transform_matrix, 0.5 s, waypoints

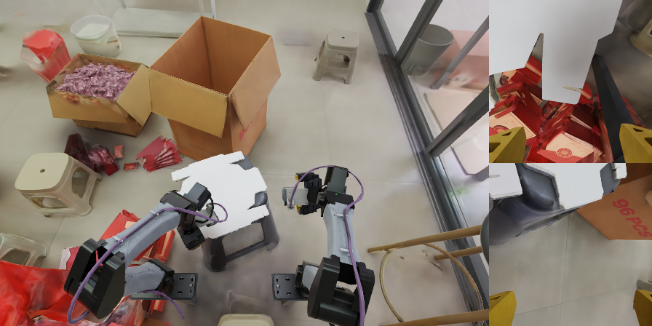R 289 -219 627, 55 39 -74, 79 5 61, 80. L 159 152 561, 2 7 -100, -84 -53 -5, 64. Camera -113 -43 1435, 54 1 -84, 1 -100 -1
right matrix: -0.275 0.790 0.547 0.289 0.919 0.050 0.391 -0.219 0.282 0.610 -0.740 0.627; gripper: 0.080
left matrix: 0.535 -0.845 0.019 0.159 -0.844 -0.533 0.065 0.152 -0.045 -0.051 -0.998 0.561; gripper: 0.064

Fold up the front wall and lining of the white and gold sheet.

right matrix: -0.375 0.763 0.526 0.287 0.886 0.128 0.445 -0.211 0.273 0.633 -0.724 0.617
left matrix: 0.443 -0.897 0.001 0.159 -0.897 -0.443 0.002 0.141 -0.001 -0.002 -1.000 0.542
